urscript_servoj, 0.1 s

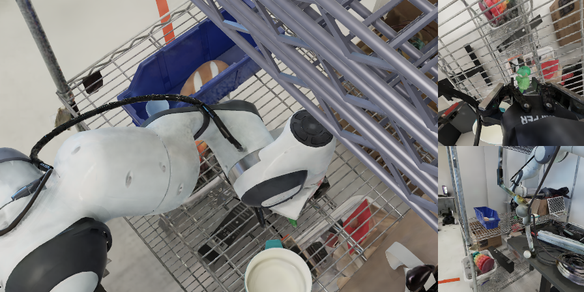R joints 8 60 -14 -78 17 136 99, 728 -29 23, 1 0 -100, 94 -33 0, 52. Camera 357 -274 1140, 28 35 -89, 79 -61 0
servoj([0.1461, 1.0526, -0.2398, -1.3559, 0.2952, 2.3740, 1.7223])
rq_move(104)

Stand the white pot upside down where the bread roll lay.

servoj([0.1563, 1.0011, -0.2506, -1.3871, 0.2855, 2.3484, 1.7279])
